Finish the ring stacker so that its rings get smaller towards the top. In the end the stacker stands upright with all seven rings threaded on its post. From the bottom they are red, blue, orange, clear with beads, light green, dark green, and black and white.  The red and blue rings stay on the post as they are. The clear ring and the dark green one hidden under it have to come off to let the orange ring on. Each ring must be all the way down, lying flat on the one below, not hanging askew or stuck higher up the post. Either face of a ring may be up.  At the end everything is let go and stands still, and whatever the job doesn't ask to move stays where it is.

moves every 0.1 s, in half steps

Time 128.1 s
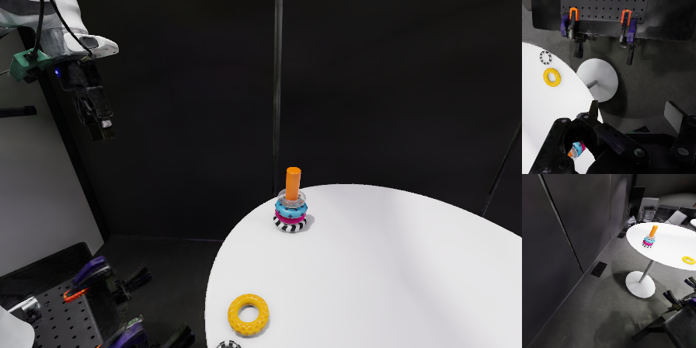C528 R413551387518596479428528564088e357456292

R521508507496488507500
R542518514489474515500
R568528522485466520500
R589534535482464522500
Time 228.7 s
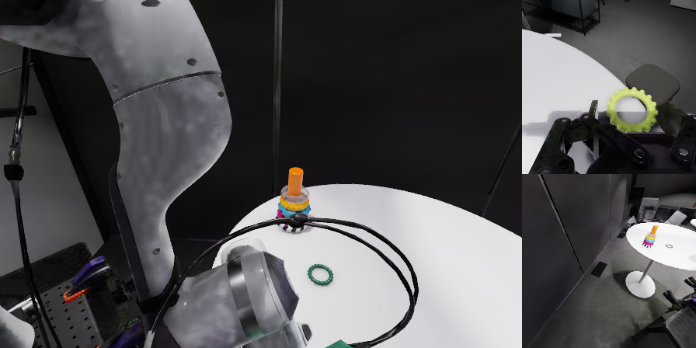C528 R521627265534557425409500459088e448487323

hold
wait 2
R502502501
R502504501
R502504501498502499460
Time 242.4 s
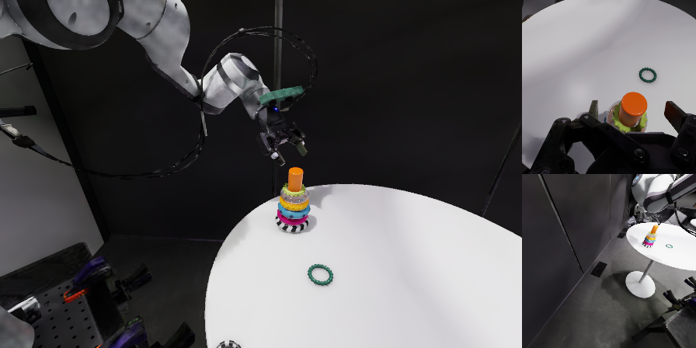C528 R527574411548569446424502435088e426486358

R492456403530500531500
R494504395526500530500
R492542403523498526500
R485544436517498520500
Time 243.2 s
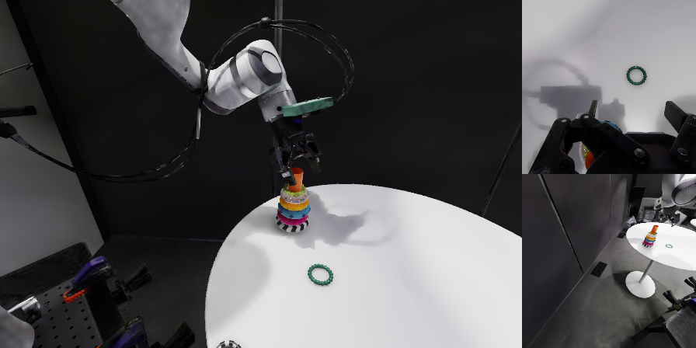C528 R531581387534585460423501436088e428473340

R500542456519500519500
R499548458521498519500
R500558456523498520500
R498542468518498516500
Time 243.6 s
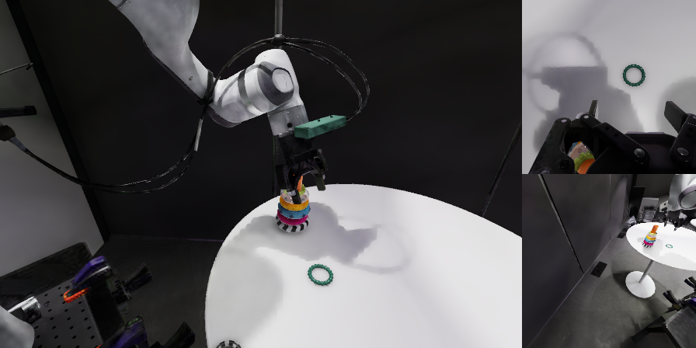C528 R532589379528590467423500436088e431473336

R502548467518500516500
R504556470520498517500
R509568467523498520500
R507558477520498517500
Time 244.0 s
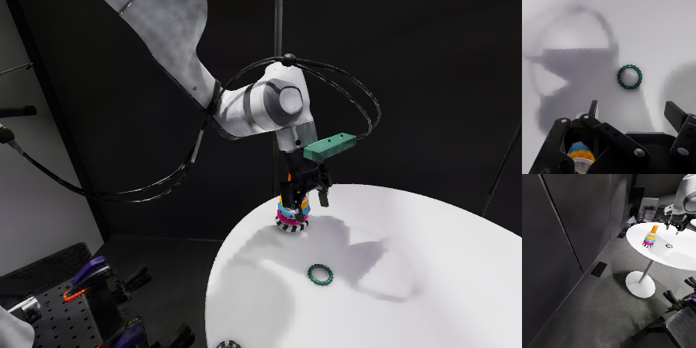C528 R533596372523594473423500436088e434474332

R512564477520500517500
R513570479522498518500
R514578477523498520500
R513562485520498515500
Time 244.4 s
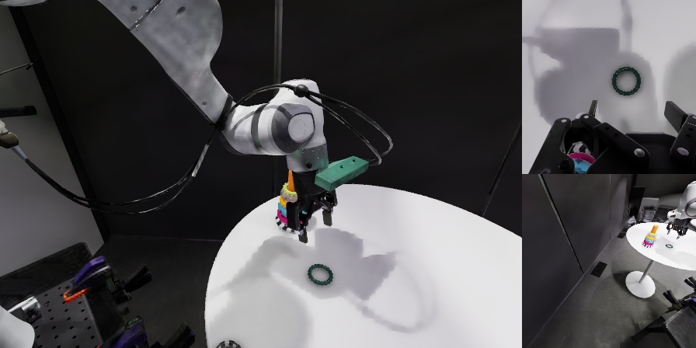C528 R534606365516597480423499436088e439477328

R515568486522500516500
R516572489524500516500
R518574491524498518500
R520560498520498515500
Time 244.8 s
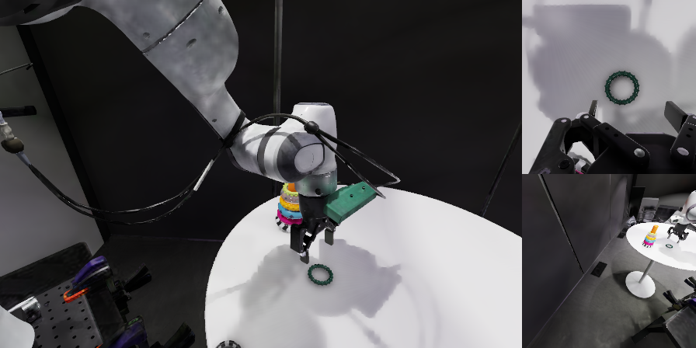C528 R534615360509599487423499436088e444481324

R522556505521498513500
R523548514521500513500
R522544518521500513500
R522540518521500513500
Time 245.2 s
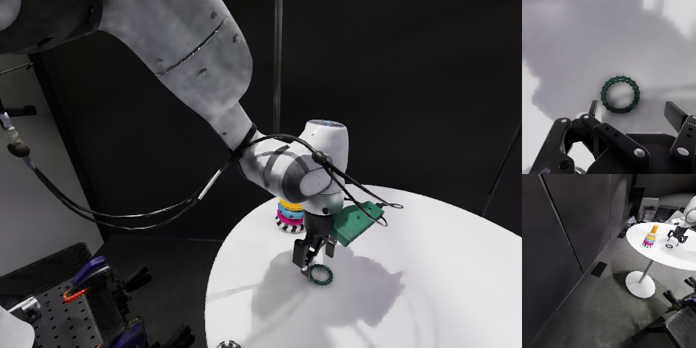C528 R534622358504600493423498436088e448485320

R522534518518500510500
R521528519514500509500
R520524521513500506500
R518522523511498504500
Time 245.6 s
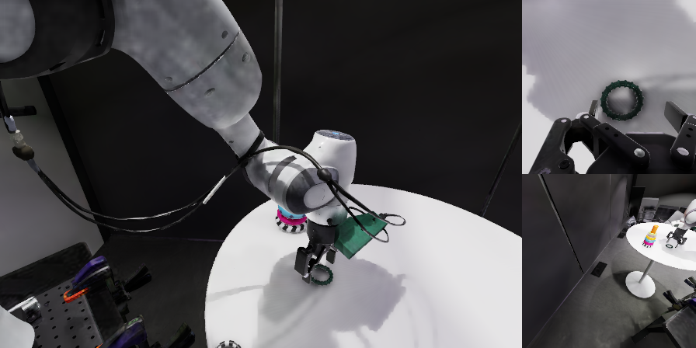C528 R535626358501600496423498436088e451489319

R518522523510498503500
R517524520510500503500
R518520521510500503500
R519514519510500503500
